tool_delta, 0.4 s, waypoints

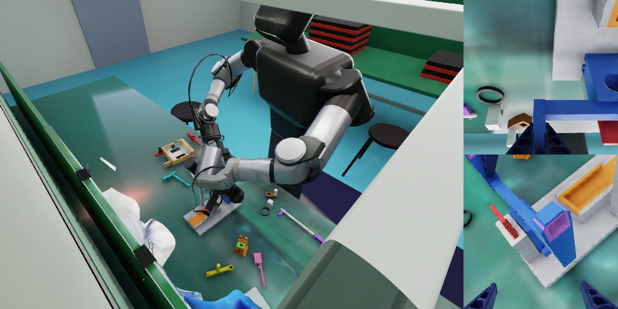R -50 791 774, 25 56 -79, -96 27 -11, 70. L 24 776 634, 32 90 28, -69 1 73, 10. Camera 871, 0 65 76, 100 0 0

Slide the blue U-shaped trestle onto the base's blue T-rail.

R500500500500500500499 L500502501499501500518
